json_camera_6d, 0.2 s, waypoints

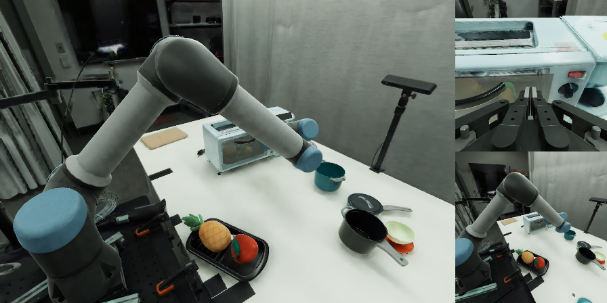R 176 -69 1022, -33 1 94, 92 -23 32, 1. Camera 628, -5 -86 -50
{"arm": {"position": [0.176, -0.069, 1.022], "rotation": [-0.225, -0.972, -0.063, 0.918, -0.233, 0.321], "gripper": 0.001}}

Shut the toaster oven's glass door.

{"arm": {"position": [0.173, -0.072, 1.027], "rotation": [-0.226, -0.972, -0.066, 0.917, -0.235, 0.322], "gripper": 0.000}}
